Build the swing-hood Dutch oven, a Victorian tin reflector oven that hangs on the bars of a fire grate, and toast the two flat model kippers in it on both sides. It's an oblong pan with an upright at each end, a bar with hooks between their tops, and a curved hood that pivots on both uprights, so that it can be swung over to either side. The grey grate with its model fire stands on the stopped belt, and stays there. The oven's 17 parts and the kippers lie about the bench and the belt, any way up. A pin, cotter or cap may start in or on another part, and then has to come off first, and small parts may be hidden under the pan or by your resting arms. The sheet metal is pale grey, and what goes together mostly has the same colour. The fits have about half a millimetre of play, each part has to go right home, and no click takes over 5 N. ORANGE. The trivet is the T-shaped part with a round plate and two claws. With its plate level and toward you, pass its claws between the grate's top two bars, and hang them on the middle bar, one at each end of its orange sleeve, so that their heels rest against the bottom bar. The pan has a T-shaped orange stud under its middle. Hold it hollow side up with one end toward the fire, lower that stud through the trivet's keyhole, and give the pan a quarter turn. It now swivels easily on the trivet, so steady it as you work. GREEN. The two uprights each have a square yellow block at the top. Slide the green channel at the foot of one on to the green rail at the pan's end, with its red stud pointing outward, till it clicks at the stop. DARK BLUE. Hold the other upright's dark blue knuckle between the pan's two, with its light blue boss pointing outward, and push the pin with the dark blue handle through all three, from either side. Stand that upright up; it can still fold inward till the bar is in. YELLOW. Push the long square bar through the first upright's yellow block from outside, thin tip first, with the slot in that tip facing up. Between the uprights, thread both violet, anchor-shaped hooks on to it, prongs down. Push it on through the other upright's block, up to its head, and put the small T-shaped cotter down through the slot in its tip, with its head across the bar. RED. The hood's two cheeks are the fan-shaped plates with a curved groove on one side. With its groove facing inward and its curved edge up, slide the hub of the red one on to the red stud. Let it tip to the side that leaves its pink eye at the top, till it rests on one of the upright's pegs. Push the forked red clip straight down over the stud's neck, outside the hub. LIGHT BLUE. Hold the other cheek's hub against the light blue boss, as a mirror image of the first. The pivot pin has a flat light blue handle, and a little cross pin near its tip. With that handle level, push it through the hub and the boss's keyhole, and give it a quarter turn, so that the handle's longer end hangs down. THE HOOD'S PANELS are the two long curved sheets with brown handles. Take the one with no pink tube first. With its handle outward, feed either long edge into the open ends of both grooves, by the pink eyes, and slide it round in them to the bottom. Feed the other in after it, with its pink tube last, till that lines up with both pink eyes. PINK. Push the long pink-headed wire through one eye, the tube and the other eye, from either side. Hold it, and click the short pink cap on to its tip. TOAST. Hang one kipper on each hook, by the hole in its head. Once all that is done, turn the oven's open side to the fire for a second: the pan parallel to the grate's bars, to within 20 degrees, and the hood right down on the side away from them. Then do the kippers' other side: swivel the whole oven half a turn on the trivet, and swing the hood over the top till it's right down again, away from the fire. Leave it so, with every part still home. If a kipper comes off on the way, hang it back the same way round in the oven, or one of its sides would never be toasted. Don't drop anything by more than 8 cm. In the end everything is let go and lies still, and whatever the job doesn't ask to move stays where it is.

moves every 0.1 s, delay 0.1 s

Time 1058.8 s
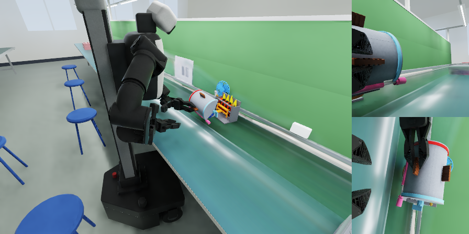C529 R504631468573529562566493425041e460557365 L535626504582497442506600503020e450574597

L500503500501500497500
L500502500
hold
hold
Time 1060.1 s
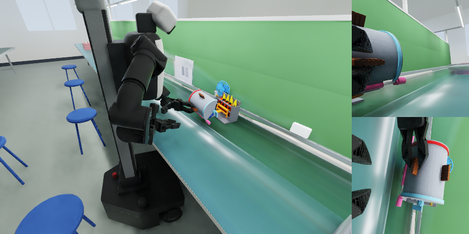C529 R504631468573529562566493425041e460557365 L535627504581495442509600504024e450575596

hold
hold
hold
hold
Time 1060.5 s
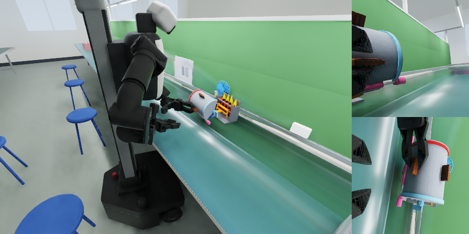C529 R504631468573529562566493425041e460557365 L535627504581495442509600504024e450575596

L500497500499500503491
L499495500498500506491
L499490500496501509493
L499486500494501512500
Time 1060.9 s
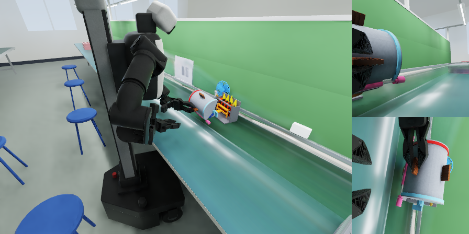C529 R504631468573529562566493425041e460557365 L535627503581500442502600502018e449573598

L502481501493500514500
L503480501493499515500
L503485501495499508500
L504485501495499508500
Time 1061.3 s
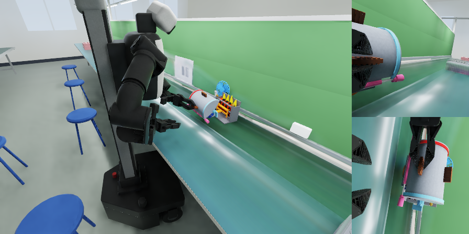C529 R504631468573529562566493425041e460557365 L534622503581511442482598494017e448567603

L504486502494499513500
L505484501496499508500
L506485502496498508500
L506486502494498514500
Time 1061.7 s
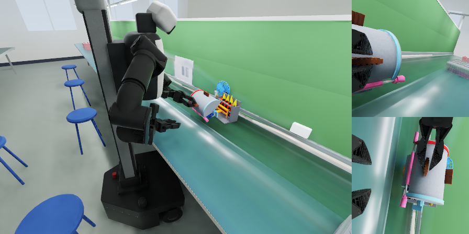C529 R504631468573529562566493425041e460557365 L535618504579520442467593487017e447563606

L506485502496499508500
L508484503496498507500
L507488504495497514500
L508486503497498508500
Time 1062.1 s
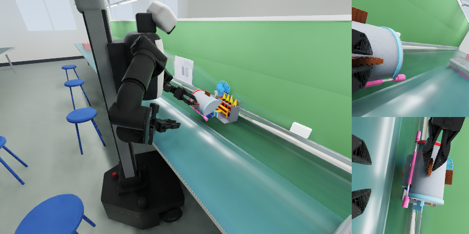C529 R504631468573529562566493425041e460557365 L536616504576531443450584480017e447559608

L510484503497498508500
L509489504496497514500
L510485503497498507500
L510486504498498508500
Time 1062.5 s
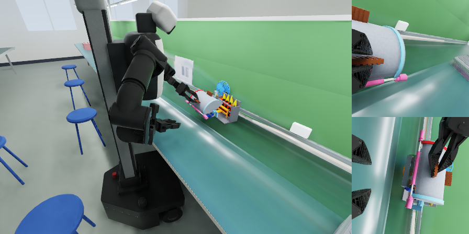C529 R504631468573529562566493425041e460557365 L539612505572540443438574474017e448556609

L509490505497497515500
L511486504498498507500
L513486504499497507500
L510491504498496514500
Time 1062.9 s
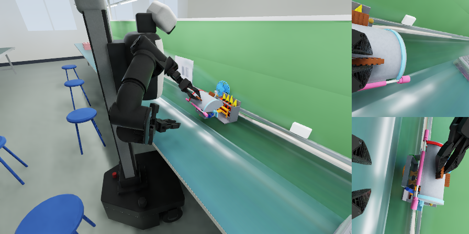C529 R504631468573529562566493425041e460557365 L541610507566550445427562469017e452554610

L515484504499496514500
L516485504500496513500
L513486502500498507500
L512488502500498507500
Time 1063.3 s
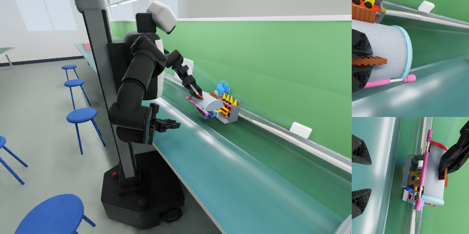C529 R504631468573529562566493425041e460557365 L544607508557563448418544465017e460555608

L509494504501497511500
L512491503501497509500
L512491503502498508500
L510493502503498509500
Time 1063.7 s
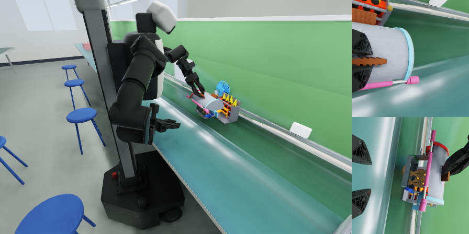C529 R504631468573529562566493425041e460557365 L547606510548573451413532462017e468555605

L510493502503498509500
L508493500501498506500
L508494501502498505500
L506496502504499507500e524488491
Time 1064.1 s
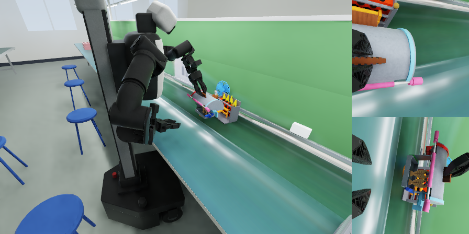C529 R504631468573529562566493425041e460557365 L549605511540580455411523461016e478554600

L507495501503499507500e525483491
L507496502504499506500
L504498502503499504500
L503498499503499504500
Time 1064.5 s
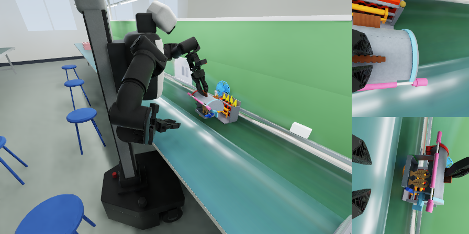C529 R504631468573529562566493425041e460557365 L551604512533586460410516460016e487550596

L503499501504499506500e520480492
L505496500504499507500e523474491
L507497504506499507500
L505498502504500504500
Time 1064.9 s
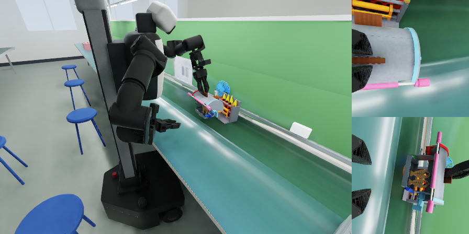C529 R504631468573529562566493425041e460557365 L552604512525591466409510460016e494544592

L502499500505500505500
L502500502508499508500e523474482
L503498499508499508500e524465480
L506498503512499508500
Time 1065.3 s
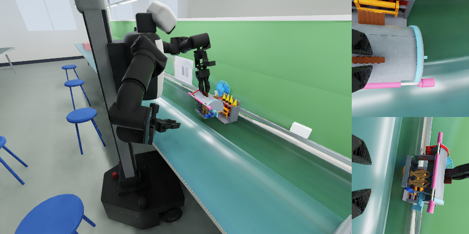C529 R504631468573529562566493425041e460557365 L552604513516595474409504460016e502537585

L505499504514500509500
L504499503514500508500
L503499504513500506500e516463464
L502499503511500504493
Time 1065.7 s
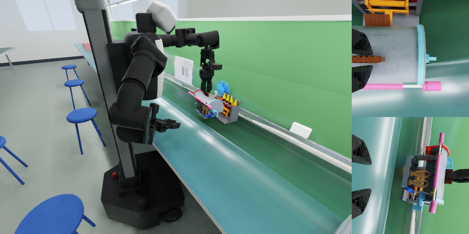C529 R504631468573529562566493425041e460557365 L553604513504600492408500460016e511522573

L502499503509500503493
L499499500504500502495
Le500491496
Le499494499
